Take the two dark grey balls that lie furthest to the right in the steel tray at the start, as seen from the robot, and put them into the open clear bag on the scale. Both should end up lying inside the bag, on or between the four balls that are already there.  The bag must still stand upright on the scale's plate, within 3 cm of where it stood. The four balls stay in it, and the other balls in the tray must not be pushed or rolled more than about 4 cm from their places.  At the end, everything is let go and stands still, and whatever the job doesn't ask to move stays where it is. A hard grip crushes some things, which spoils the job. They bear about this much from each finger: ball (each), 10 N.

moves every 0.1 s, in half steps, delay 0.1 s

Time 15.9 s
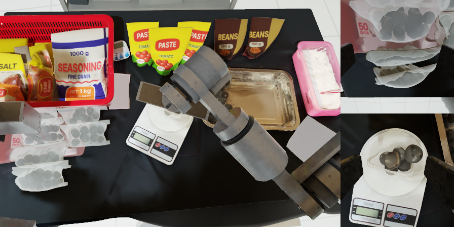C569 R516665322507593537596503474079e574615256 L416665295500600501600500507094e414637238

R498476444500500500507
R501490464
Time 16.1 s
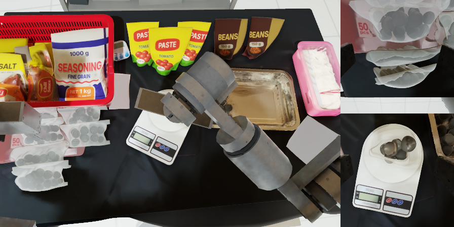C569 R515660315506593537597504474093e574617255 L416665295500600501600500507094e414637238

R499496482
R500500496
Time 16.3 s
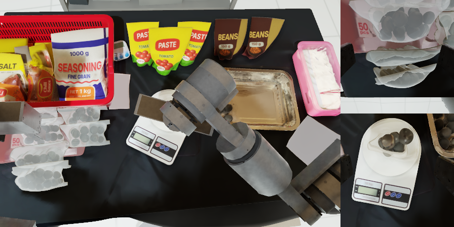C569 R516660312507593537596504474094e574618254 L416665295500600501600500507094e414637238

hold
hold
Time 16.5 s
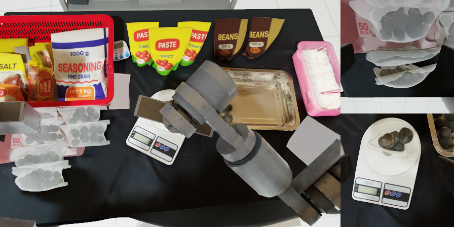C569 R516659311507592538596504474094e574618254 L416665295500600501600500507094e414637238

hold
hold
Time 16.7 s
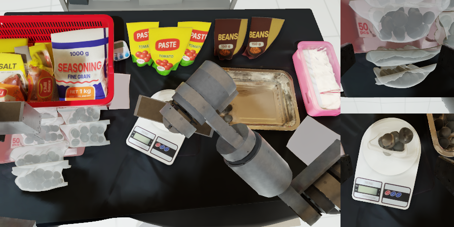C569 R516659311507592537596504474094e574618254 L416665295500600501600500507094e414637238

hold
hold
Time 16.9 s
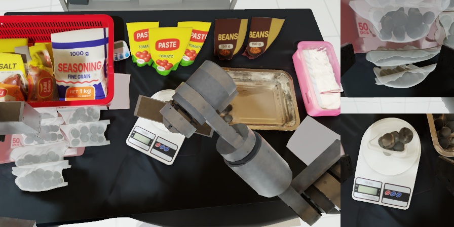C569 R516659311507592537596504474094e574618254 L416665295500600501600500507094e414637238

hold
hold
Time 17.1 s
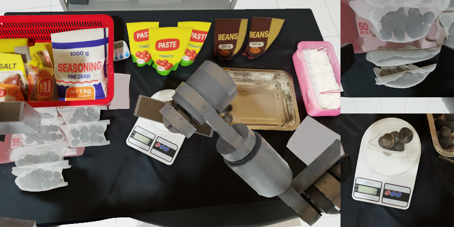C569 R516659311507592537596504474094e574618254 L416665295500600501600500507094e414637238

hold
hold
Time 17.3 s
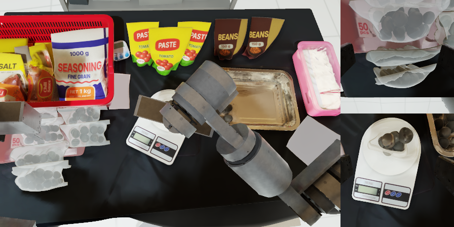C569 R516659311507592537596504474094e574618254 L416665295500600501600500507094e414637238

hold
hold
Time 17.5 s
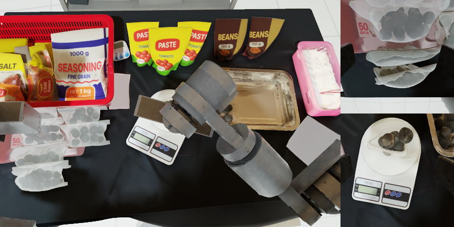C569 R516659311507592537596504474094e574618254 L416665295500600501600500507094e414637238

done
